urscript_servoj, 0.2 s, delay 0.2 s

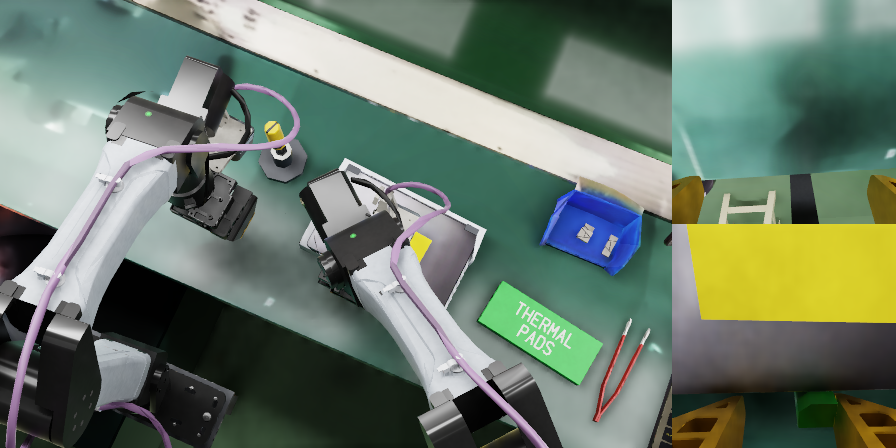R joints 50 109 73 -53 3 54, 228 28 43, 6 -2 -100, -8 -100 1, 40. L joints 4 82 58 -66 0 8, 230 245 105, 0 0 -100, -8 -100 0, 80. Camera 57 -7 1064, 22 9 -97, 39 -92 0
servoj([0.8725, 1.9021, 1.2730, -0.9206, 0.0592, 0.9489]) # right
rq_move(146) # right
servoj([0.0667, 1.4305, 1.0068, -1.1465, 0.0058, 0.1459]) # left
rq_move(36) # left

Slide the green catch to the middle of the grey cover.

servoj([0.8885, 1.9175, 1.3222, -0.9341, 0.0616, 0.9766]) # right
rq_move(147) # right
rq_move(35) # left
